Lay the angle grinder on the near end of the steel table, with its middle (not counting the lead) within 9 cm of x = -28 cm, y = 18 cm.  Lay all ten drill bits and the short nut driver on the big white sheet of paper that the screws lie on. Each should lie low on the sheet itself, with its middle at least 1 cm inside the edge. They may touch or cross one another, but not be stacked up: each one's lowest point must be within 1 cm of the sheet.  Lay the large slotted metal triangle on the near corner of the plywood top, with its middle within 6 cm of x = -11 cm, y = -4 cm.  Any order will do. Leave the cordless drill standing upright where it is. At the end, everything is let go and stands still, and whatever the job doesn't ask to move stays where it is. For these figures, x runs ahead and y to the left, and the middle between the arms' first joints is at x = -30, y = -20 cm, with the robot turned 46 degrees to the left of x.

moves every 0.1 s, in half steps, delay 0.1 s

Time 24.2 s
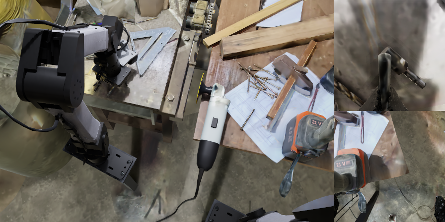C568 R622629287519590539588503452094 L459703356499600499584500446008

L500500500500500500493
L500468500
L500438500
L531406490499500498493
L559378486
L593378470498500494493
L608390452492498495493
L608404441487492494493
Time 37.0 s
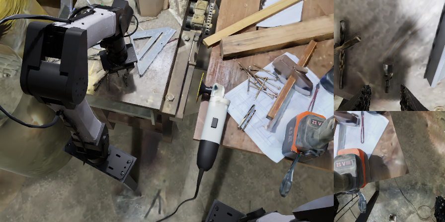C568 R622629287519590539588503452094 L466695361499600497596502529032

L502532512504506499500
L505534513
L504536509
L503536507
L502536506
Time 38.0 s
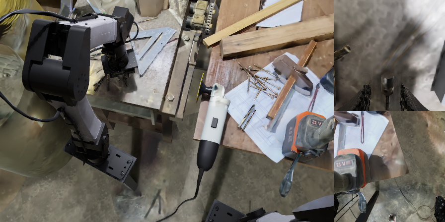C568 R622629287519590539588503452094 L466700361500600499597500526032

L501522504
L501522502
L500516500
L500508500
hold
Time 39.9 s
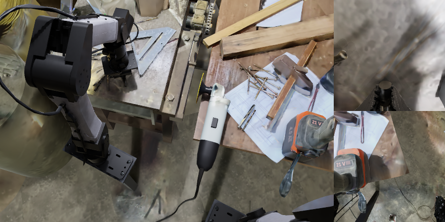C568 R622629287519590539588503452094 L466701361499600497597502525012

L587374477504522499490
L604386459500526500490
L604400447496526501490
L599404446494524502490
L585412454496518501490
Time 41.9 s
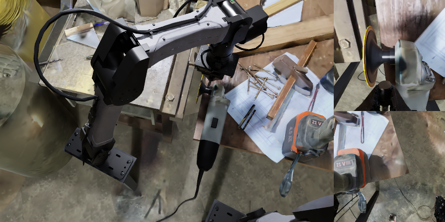C568 R622629287519590539588503452094 L535672344500600500593500464012

L569518467497516503490
L569520467499518503490
L568524465499518503490
L568524465498520501490
L568524465498522501490
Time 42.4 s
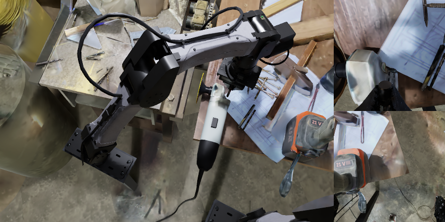C568 R622629287519590539588503452094 L550679340499600500589501454012

L567526468499522503490
L564528466499522503490
L554530468497520503490
L533524470498516505490
L517522476498512505490
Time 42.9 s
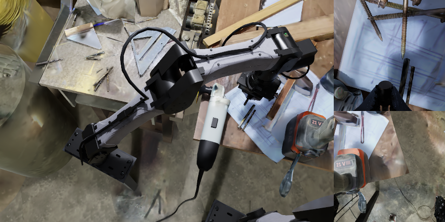C568 R622629287519590539588503452094 L564687337500600501583500444012

L505522481498508505490
L504522483
L504524483
L505526485
L505528485
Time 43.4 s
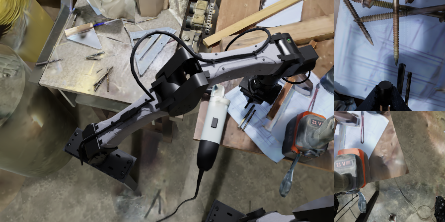C568 R622629287519590539588503452094 L565691336498600500581501442012

L507528484
L508528486
L509526486
L509522486
L508516486
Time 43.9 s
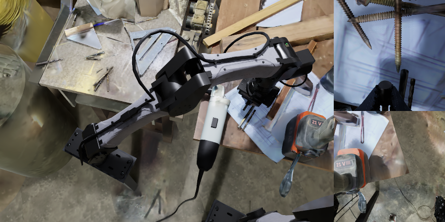C568 R622629287519590539588503452094 L565695336498600500581502442012

L508514486
L508510486
L507510484
L505510485
L504508488
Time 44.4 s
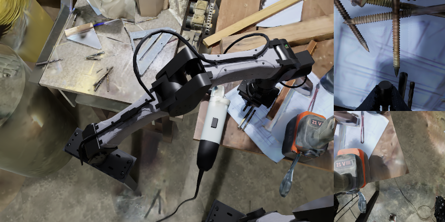C568 R622629287519590539588503452094 L565696335498600500581502441012

L503504492
hold
hold
hold
hold
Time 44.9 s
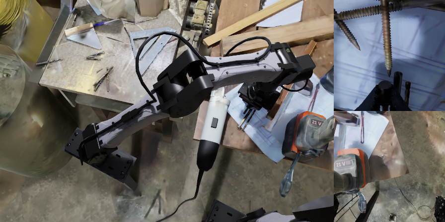C568 R622629287519590539588503452094 L566697334498600500580502440012

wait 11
L500498500499498498514
L500498500499500498507
hold
hold
hold
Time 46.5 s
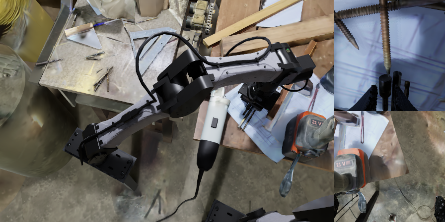C568 R622629287519590539588503452094 L566697334498600499580501440019

hold
hold
L493468503
L487438505
L455410516
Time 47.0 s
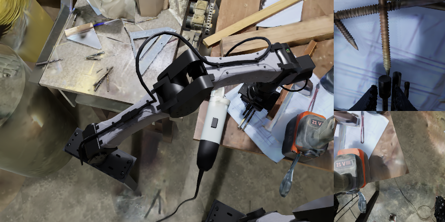C568 R622629287519590539588503452094 L566697333498600499580501440019

L422382526
L396366536501502497500
L385368541
L395398533501504502500
L401428521500506504500
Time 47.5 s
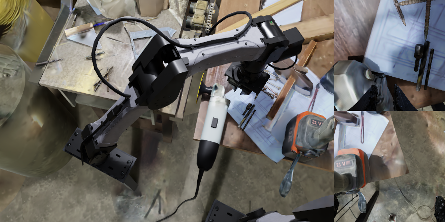C568 R622629287519590539588503452094 L552678340501600500580499440019

L406454517498508507500
L404464518498508507500
L406468524500506504500
L406472524
L411476524
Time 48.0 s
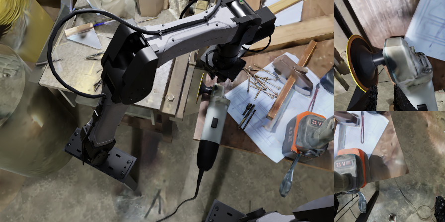C568 R622629287519590539588503452094 L534672345498600498579501439019

L416480526504506499500
L422482532505506496504
L423484534506508493500
L425490534506508493500
L425494534507508495500
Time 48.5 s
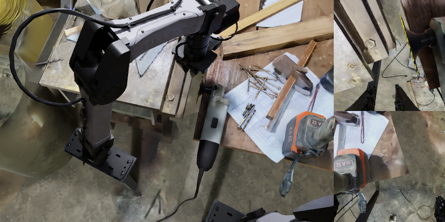C568 R622629287519590539588503452094 L516671349496600497579501438022

L429500532507508495500
L429504532507508495500
L427510533507508495500
L430512534507508495500
L430514536507508495500
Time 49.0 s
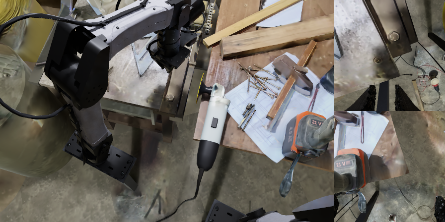C568 R622629287519590539588503452094 L500675355497600496578500438022

L432516535507510497500
L432518535507510497500
L431518533507510497500
L431516533509510496505
L430516536509510496505
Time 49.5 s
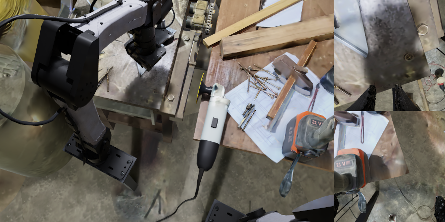C568 R622629287519590539588503452094 L484681360497600495577499437023

L430516536509510496500
L431518538510510498500
L430520536508510499500
L433520532508510499500
L452514525506508500500
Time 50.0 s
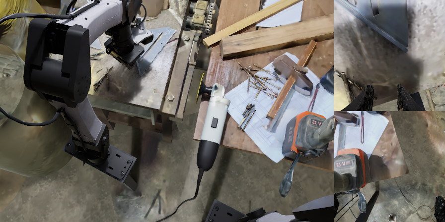C568 R622629287519590539588503452094 L469686365499600497576499435026

L459514522504508500500
L465514520503508501500
L463518516501506502500
L464520512
L473520508
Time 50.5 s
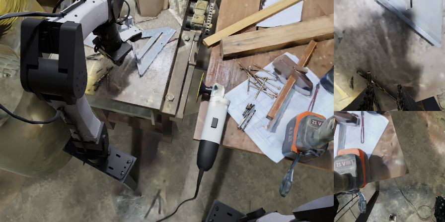C568 R622629287519590539588503452094 L461688369500600500575500434026

L479516506
L481514505
L479514506
L478516504
L478516504
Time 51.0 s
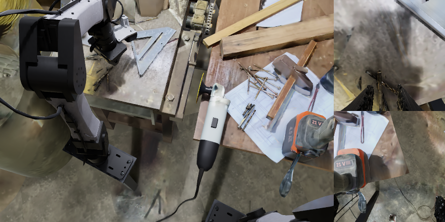C568 R622629287519590539588503452094 L457690371500600500574500433026

L484514504
L488512502
L492510501
L493508498
L493508498
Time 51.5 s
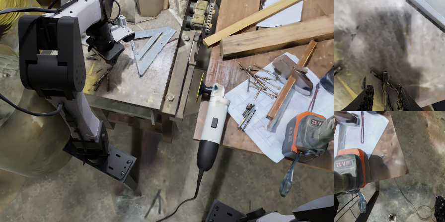C568 R622629287519590539588503452094 L456691371500600500574500432026

L493508498
L493508498
L496504500
hold
hold
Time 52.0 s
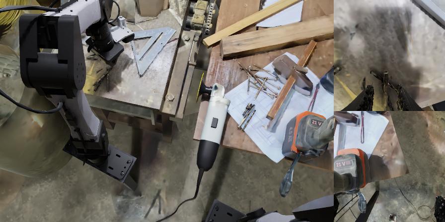C568 R622629287519590539588503452094 L455692371500600499574499433026

hold
L498514501
L500526500
L500532500
L500530500
L500522506
